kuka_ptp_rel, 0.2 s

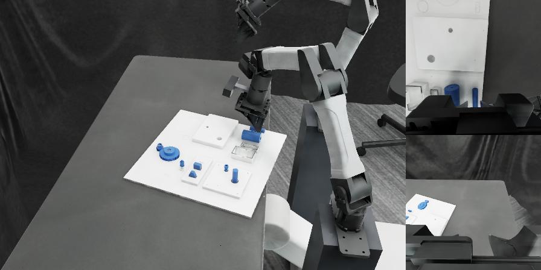R joints -28 75 76 -47 -22 -19, 318 -360 228, 74 4 -67, 2 -100 -4, 74. L joints -57 127 104 -59 -8 -44, 229 -111 30, 18 -3 -98, -22 -98 -2, 31. Camera 287 999 829, 9 -79 -61, -99 -12 0

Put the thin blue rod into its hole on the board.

L: PTP_REL {A1 0.25, A2 0.34, A3 -0.28, A4 0.69, A5 0.07, A6 0.14}
L: GRIP(31.5)
